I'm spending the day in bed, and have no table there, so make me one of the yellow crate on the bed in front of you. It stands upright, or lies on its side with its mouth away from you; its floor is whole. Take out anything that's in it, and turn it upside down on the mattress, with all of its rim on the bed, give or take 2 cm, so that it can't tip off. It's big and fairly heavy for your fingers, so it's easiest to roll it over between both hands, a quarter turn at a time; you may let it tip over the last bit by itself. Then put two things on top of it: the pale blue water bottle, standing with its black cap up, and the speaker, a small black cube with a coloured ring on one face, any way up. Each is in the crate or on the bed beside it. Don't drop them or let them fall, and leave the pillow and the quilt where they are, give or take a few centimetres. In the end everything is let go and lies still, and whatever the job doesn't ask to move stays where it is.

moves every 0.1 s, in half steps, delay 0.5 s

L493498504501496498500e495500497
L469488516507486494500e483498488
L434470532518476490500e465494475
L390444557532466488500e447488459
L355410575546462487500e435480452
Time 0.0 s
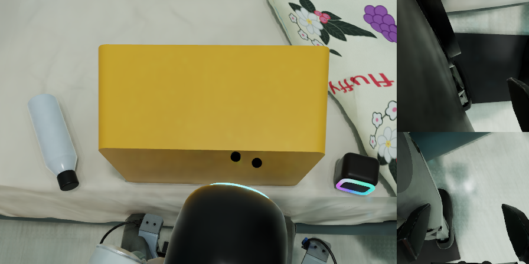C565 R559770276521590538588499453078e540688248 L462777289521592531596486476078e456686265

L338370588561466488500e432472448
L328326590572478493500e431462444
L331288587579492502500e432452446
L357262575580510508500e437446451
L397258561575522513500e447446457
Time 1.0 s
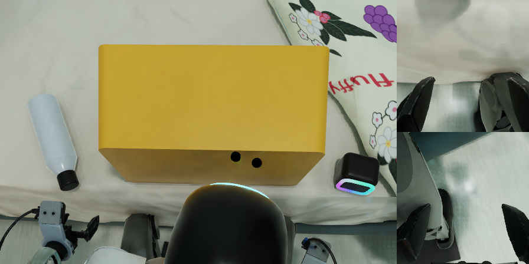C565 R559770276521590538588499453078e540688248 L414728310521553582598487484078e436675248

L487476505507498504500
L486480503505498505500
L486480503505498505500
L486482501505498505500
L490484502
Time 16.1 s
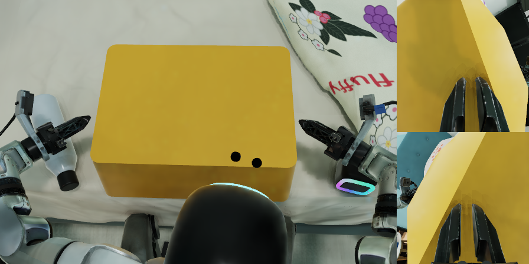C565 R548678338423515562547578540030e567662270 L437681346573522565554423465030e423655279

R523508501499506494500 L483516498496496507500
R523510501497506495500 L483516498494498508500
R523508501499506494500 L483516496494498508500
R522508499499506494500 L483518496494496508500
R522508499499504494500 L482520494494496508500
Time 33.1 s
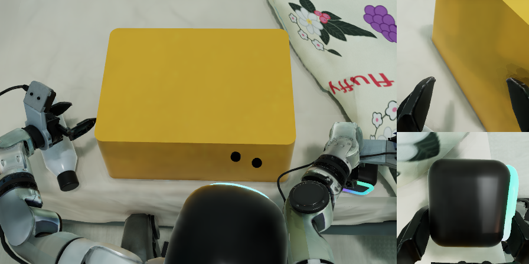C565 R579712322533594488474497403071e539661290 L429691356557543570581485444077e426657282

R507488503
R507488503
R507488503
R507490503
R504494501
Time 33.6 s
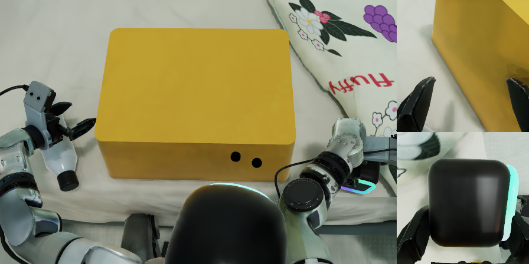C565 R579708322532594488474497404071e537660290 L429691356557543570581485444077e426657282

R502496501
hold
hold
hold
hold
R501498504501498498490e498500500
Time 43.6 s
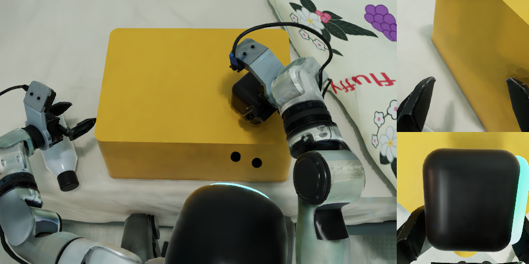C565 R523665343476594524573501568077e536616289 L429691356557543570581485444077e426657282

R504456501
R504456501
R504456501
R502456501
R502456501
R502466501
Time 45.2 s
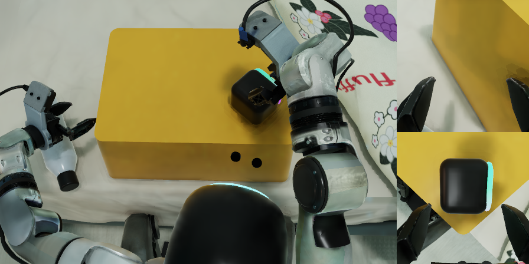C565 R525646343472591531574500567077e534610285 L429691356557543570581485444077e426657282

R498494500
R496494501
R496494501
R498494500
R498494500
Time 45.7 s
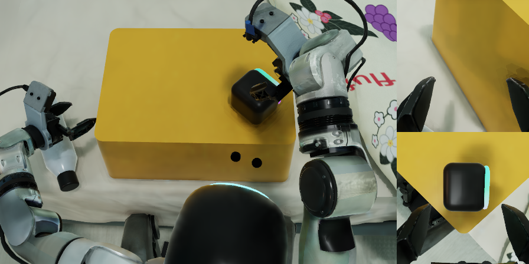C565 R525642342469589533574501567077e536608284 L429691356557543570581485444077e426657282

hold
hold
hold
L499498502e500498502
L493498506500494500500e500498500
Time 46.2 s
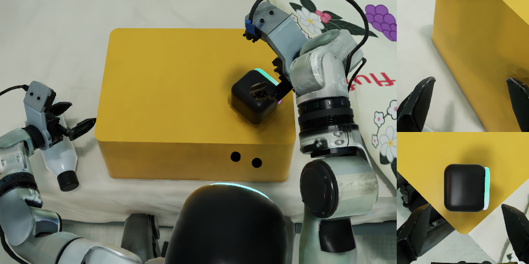C565 R524641342468589534574501567077e536608284 L429691356557543570581485444077e426657282

L486498510498486499500e498498499
L479496515500478498500e497498495
L474494522499472496500e497498495
L469494524499466494500e496496493
L464498521495462495500e494496493
L459500518492458494500e493496489
L458504514488456495500e494496491
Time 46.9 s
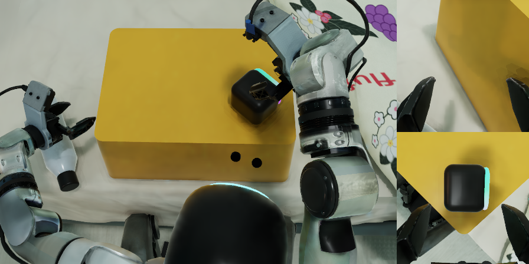C565 R524641342468589534574501568077e536608284 L427691357552544573585485449077e425657282

L457508508486456495500e493494489
L459514499483456496500e493494487
L463520490479456497500e493494487
L467524481475458498500e493494487
L473526473471462501500e493494489
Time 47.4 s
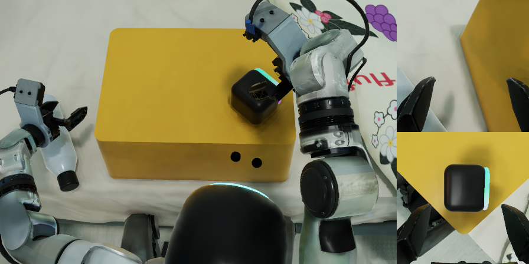C565 R524641342468589534574501568077e536608284 L420692361533546583594481473077e425657280

L478528466470466503500e493494489
L482528459468470503500e493494489
L487526454466476506500e494494491
L490524451467480508500e494494491
L492522450467484510500e494494491
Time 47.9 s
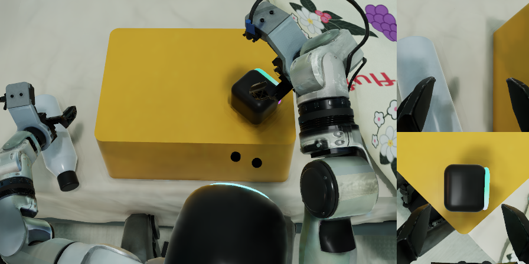C565 R524641343468589534574501568077e536608284 L409699357504560580597479511078e423656278

L495516452469486509500e494494491
L495512454474490510500e496494493
L496508458478492509500e496494493
L496504466481496508500e497496495
L498500476485496508500e498496499
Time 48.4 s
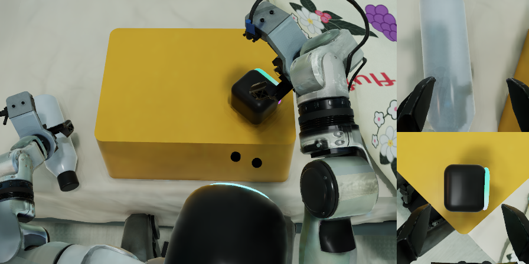C565 R524641343468588534574501568077e536608284 L406706346487578561594490533078e422655275

L496500484491498504500e498496499
L498498492e498498499
L495498495
L495498497
L495498497
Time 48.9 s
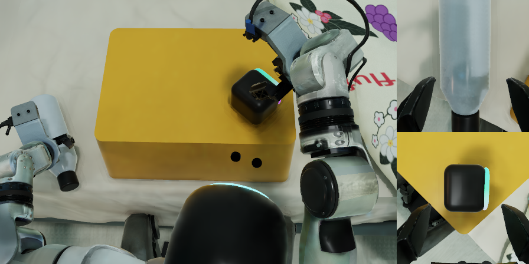C565 R524641343468588534574501568077e536608284 L405708337479585548592501538077e421654274

L495498497
L496498499
hold
hold
L495510505
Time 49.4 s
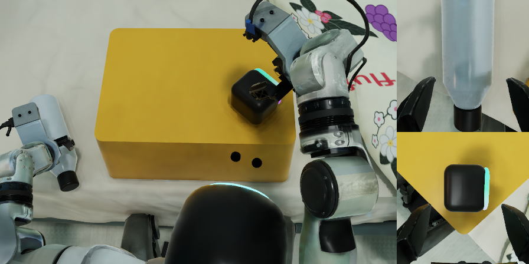C565 R524641343468588534574501568077e536608284 L405708336478586545592503539078e421654274

L495520512
L491530514499498502500
L490534511
L491532506
L491530504
L491528506
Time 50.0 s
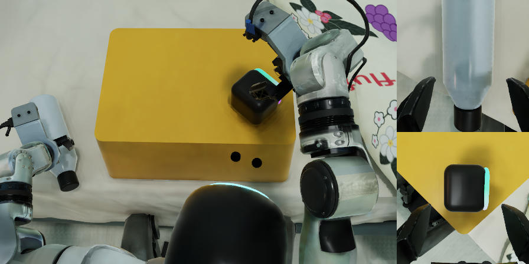C565 R524641343468588534574501568077e536608284 L405708337479586546592502539078e422654275

L491528506
L493528506
L493526504
L496518501
L496516501
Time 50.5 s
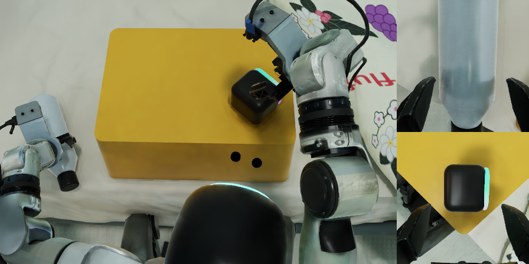C565 R524641343468588534574501568077e536608284 L404713340478586545592503540078e424656279

L499516502
L497518505
L497518503
L497518503
L498514500
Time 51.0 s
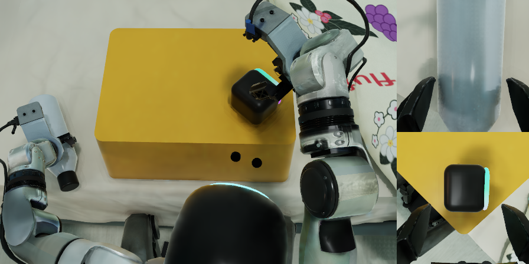C565 R524641343468588534574501568077e536608284 L403717341477586545592503540078e426657282

L498512500
L500512500
L501512504
L500512502
L498512500
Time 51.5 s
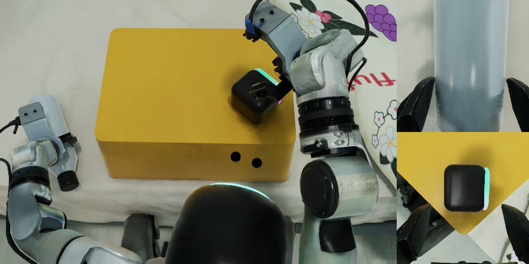C565 R524641343468588534574501568077e536608284 L402719343478586545592503540078e427658284

L500512500
L500510502
L500510502
L500510500
L500510500
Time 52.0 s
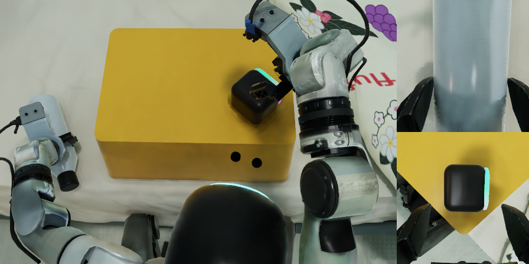C565 R524641343468588534574501568077e536608284 L402721343477586545592503540078e428658286

L502510501
L503510503
L500510502
L500510500
L500510500
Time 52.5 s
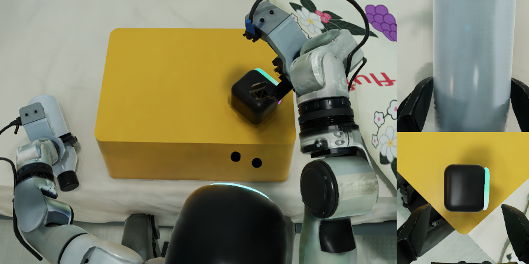C565 R524641343468588534574501568077e536608284 L401722344477586545591503540078e429659287

L502508501
L502506500
L502506500
L504504499
L502504500
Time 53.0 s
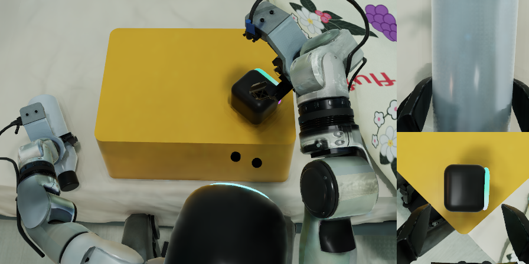C565 R524641343468588534574501568077e536608284 L401723344477586545591503540078e430659288

hold
hold
hold
hold
hold
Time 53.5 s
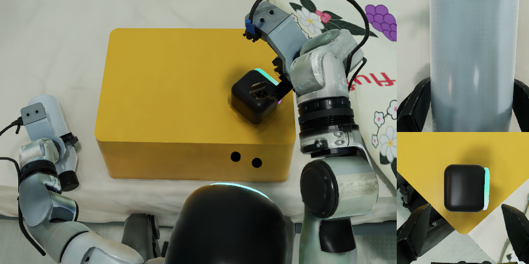C565 R524641343468588534574501568077e536608284 L401723344477587545592503540078e431659289

L502500501500498500460
L500500500500498500460
L502500501502498500460
L502500501501500498460
L502500501500500500460
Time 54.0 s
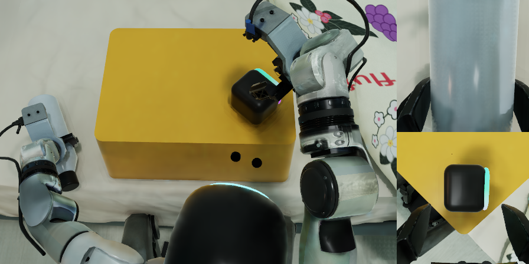C565 R524641343468588534574501568078e536608284 L401724344477587544592504539078e431659289

L500488500
L500476500
L502466501
L499456506
L497448513508500500490
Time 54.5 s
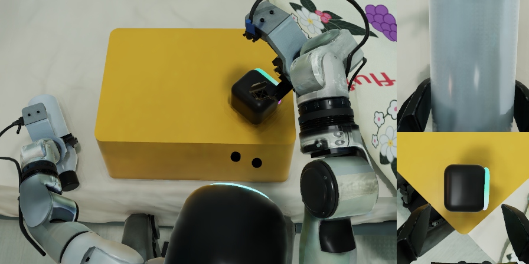C565 R524641343468588534574501568078e536608284 L401724344477586544592505540074e431659289

L496444519510500500490
L496456519510500500490
L496468517508498500490
L493478514507498503490
L491478514507498503490
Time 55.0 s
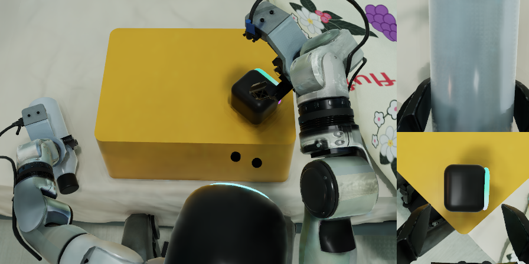C565 R524641343468588534574501568078e536608284 L402721342477588541592506539074e429658287

L492478516509500502490
L492478516509500502490
L493482514507498503490
L496488509
L497494505
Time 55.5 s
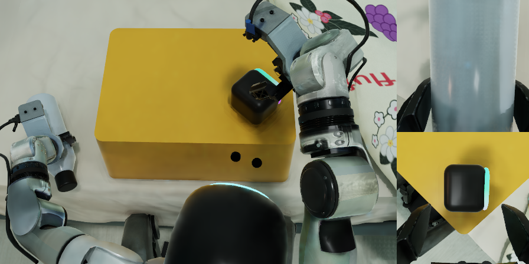C565 R524641343468588534574501568078e536608284 L403718342478588541592505539074e427657286

L501496504
hold
hold
hold
L501498504500504502490e501498504
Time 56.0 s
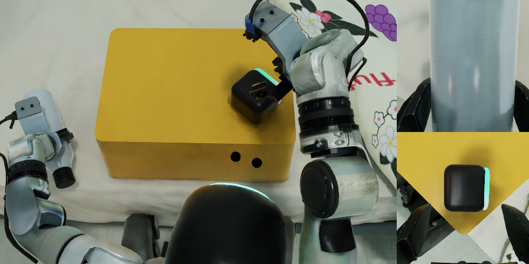C565 R524641343468588534574501568078e536608284 L402716344477587544591504540074e427656286

L508490517501514504490e505494511
L516476531500528510490e509486520
L520464541498540517490e513480530
L517456539493546524490e516472533
L513448536488550529490e518468535
L503440528485548532490e518462533
L490436517482542535490e517460529
L478434503480532536490e514460523
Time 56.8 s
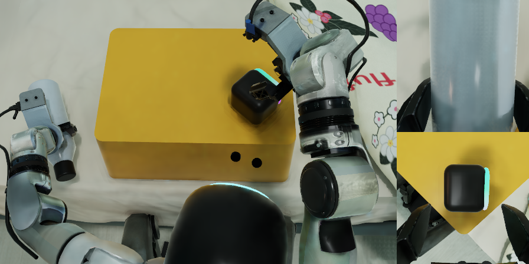C565 R524641343468588534574501568078e536608284 L405712349481585549595504530074e428654288

L472436494478524536490e512462518
L469442489479516532490e511468514
L470454485482510527490e509476510
L474474484486504520490e503486505
L480490486491498512490e500494502
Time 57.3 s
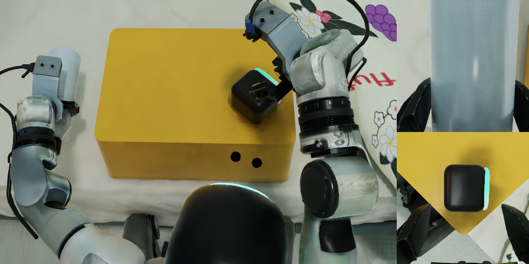C565 R524641343468588534574501568078e536608284 L409696360484584552597522494074e432646295

L492498494496498507490
L495500497
L495502497
L496502499
L496502499
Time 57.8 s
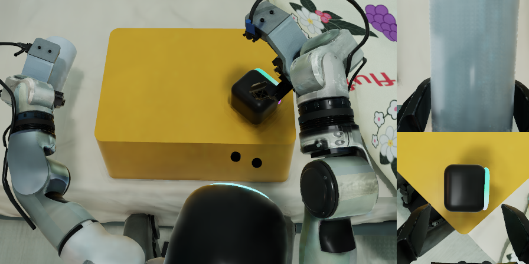C565 R524641343468588534574501568078e536608284 L404684360477585546591536480074e433640298

L496500499
hold
hold
hold
hold
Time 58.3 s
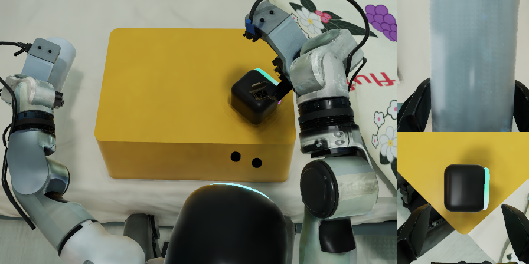C565 R524641343468588534574501568078e536608284 L404684359475585546591537480074e433640298

L501498504502502500490e500500502
L503488514503508505490e502498501
L506474527509516510490e502496501
L512458542513528520490e503492503
L519446555517536527490e502492501
L530428565520544534490e503488503
L539414571524552540490e505486503
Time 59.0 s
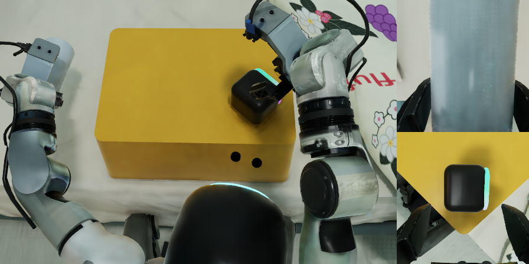C565 R524641343468588534574501568078e536608284 L403683360473585545590539480074e434639298

L554406572523560546490e505484503
L568398570525564552490e505482503
L581394563525568556490e505480503
L597396553522572560490e504480501
L609400542521574565490e507480503
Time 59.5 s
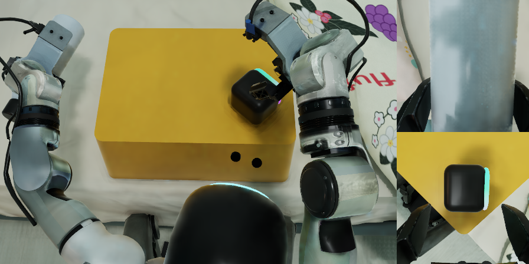C565 R524641343468588534574501568078e536608284 L408671372473573562573558464074e435637299

L620408529518574568490e507478503
L623420514517574572490e506478501
L619434501514570575490e506478499
L614452487510566576490e504478499
L604464478508562576490e506478499
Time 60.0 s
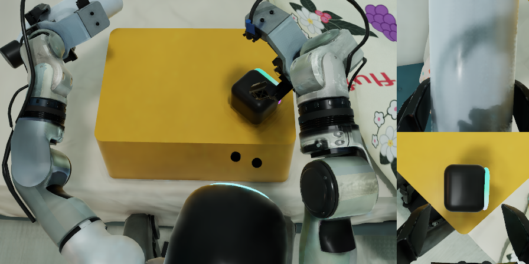C565 R524641343468588534574501568078e536608284 L428648387486552584520585451074e436633300

L590476471506558577490e505478497
L573488468504550577490e505480497
L558496468501544574490e505480497
L544502467500536570490e505482497
L528504469501530566490e503484497
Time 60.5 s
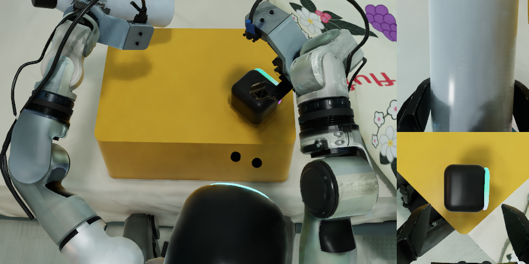C565 R524641343468588534574501568078e536608284 L452636387506544590454581463074e437629300

L514504472502524559490e501486496
L507502478500520553490e503486497
L502498483500514545490e504488499
L497496486502510536490e504490499
L500494492502506526490e502494500
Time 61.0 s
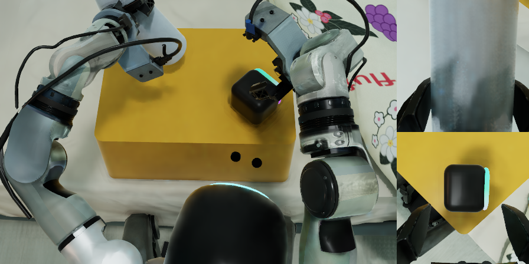C565 R524641343468588534574501568078e536608284 L467636379512550586408539491074e438624299

L503490495504504516490e502496500
L506488501505500505490e504498501
L505486503
L507484504505498495490
L506480507506498492490
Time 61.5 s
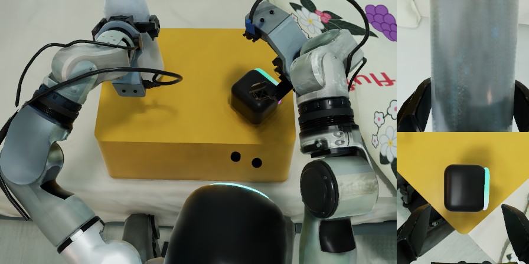C565 R524641343468588534574501568078e536608284 L466640373503555584400499505074e438622298

L506480507506498492490
L507484504505500495490
L505490503
L502496501
L502498500
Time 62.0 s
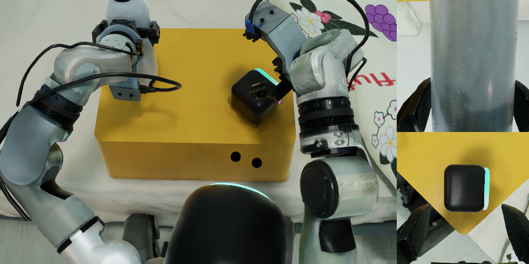C565 R524641343468588534574501568078e536608284 L466641373502555583400494506074e438621298

hold
hold
hold
L500506500
L500512500
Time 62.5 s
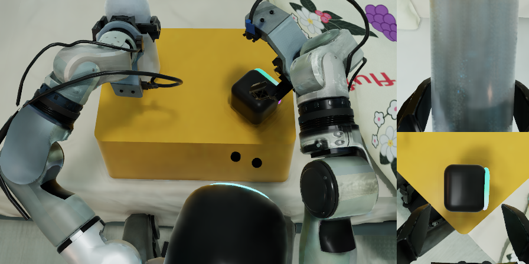C565 R524641343468588534574501568078e536608284 L467638374503553585400496506074e438621298

L500516500
L500518500
L498516500
L498514500498498500490
L496512499
L496514499
L496516499
L498514499
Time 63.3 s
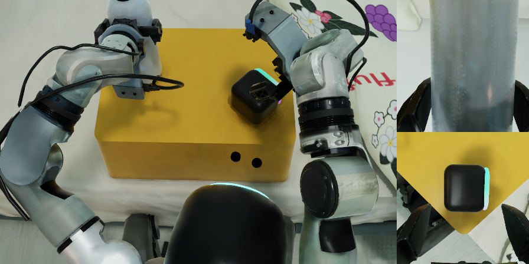C565 R524641343468588534574501568078e536608284 L468641373503553585400497506074e438622298

L498510499
L496510499
L496510499
L496512501
L498510500
